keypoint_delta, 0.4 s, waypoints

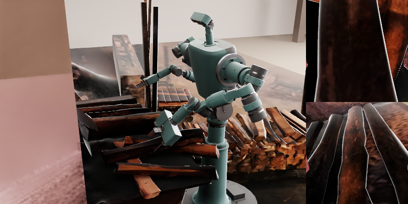R -109 697 2186, -87 37 -32, -22 29 93, 86. L 5 746 1494, -60 78 19, -30 -43 85, 86. Camera 823, 0 34 94, 100 0 0

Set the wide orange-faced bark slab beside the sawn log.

R500500500500501500500501500 L497528513503504496498498506
